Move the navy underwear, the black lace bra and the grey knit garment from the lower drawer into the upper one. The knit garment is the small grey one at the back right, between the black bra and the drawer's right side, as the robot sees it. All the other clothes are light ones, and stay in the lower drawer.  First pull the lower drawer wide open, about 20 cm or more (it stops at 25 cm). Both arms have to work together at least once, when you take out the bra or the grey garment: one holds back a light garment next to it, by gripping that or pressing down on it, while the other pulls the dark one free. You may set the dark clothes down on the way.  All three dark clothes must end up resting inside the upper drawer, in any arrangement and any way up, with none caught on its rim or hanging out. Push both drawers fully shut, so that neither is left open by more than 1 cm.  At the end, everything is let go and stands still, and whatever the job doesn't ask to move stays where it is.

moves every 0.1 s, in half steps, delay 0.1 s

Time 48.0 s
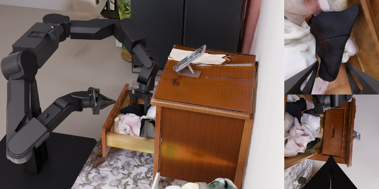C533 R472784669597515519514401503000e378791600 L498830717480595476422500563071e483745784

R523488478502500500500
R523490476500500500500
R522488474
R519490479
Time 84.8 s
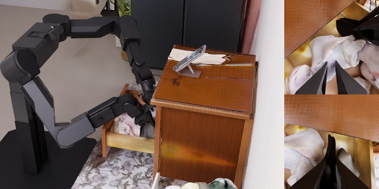C533 R515821670565576498497500400017e417813642 L517819701530581450414500449020e482743790

R498504499500500502484 L499510502
R498504499500500502484 L499510502
L499510502
R500490500 L499510502
R502476501500498500490 L499510502
R504464501 L499510502
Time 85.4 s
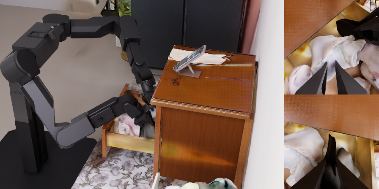C533 R515822670565576498497500400016e417813642 L517819701530581450414500449020e482743790

R509452502499496496490 L499510502
R512440505500492494490 L499510502
R516430504500492492490e525464477 L499510502
R514418505500488492490e527458468 L499510502
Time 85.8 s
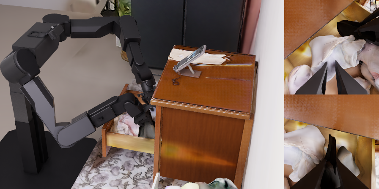C533 R514821670561580500499500400016e418811641 L517819701530581450414500449020e482743790

R513406509499480490490 L499510502
R508398515501474487490 L499510502
R504394516501472487490 L499510502
R495388512499472488490e521440451 L499510502
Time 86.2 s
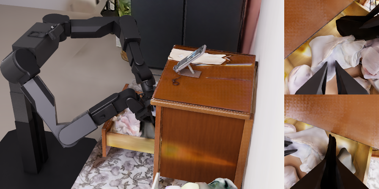C533 R513814673557581509514501401016e421805636 L517819701530581450414500449020e482743790

R486386512499472488490e519434444 L499510502
R477384506495466489490 L499510502
R469386508498464490490 L499510502
R470384504499468490490e508424442 L499510504
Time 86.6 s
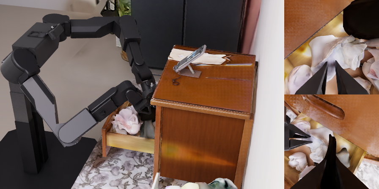C533 R509802675552583521534502406016e423796627 L517819701530581450414500449020e482743790

R471382501499470488490e508414440 L499510502
R482394492492480485490 L499510504
R479380505498478486490 L500480502500502494500
R469366516499470488490e512394451 L501450504499504488500
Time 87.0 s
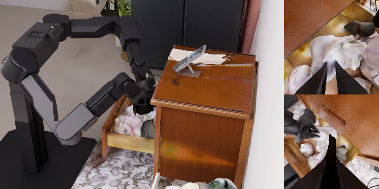C533 R503790674545584530550504413016e423784618 L517819701530581450414500449020e482742790

R478340503496476483490e512362443 L500426502500508484500
R483336496493482481490 L503406497499510480500
R488362511498486484490 L512406489497508474500
R493384520500492485490e512406489 L509418485499508473500
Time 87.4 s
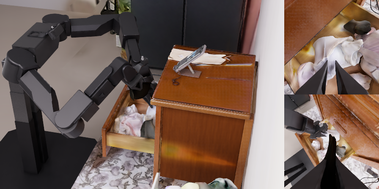C533 R499768675542583537562504421016e426766611 L516814703535580452413509452020e482739791

R494394518500494485490e510410491 L503434487500508475500
R496386509498496484490 L500442485502510475500
R499388511499498488490 L502442485503512472500
R498390517501496487490e506412500 L501444481505512470500
